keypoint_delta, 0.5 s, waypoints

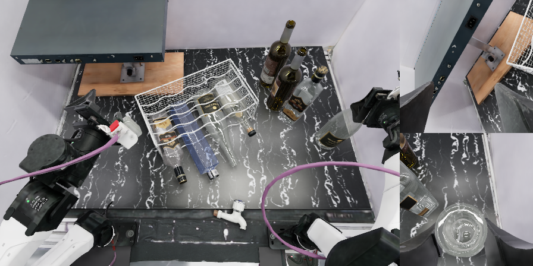R 452 554 339, 8 42 90, 100 1 -9, 46. L -230 461 288, 31 9 95, 50 83 -24, 77. Camera 789, -2 91 42, 100 2 0

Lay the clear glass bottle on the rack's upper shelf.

R501496503512496500489495502 L500500500498496501502504499
